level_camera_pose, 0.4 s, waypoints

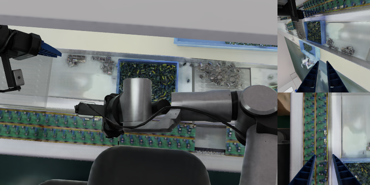R -95 1045 130, -35 94 2, 6 0 100, 39. L -232 933 296, 71 70 -5, -70 71 6, 18. Camera 1127, 0 98 20, 100 0 0
R476761283465594502506500600039 L442733324571570495430571506018

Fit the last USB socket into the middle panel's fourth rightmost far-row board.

R477761283465594502507500600040
